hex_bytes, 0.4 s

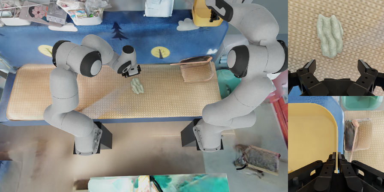R 430 885 871, 0 100 8, 2 8 -100, 4. L -97 1228 652, 0 100 0, -95 0 -31, 85. Camera 1360, 0 93 36, 100 0 0

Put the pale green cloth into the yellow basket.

7FD8A6667800800800FFF800800800800800800004
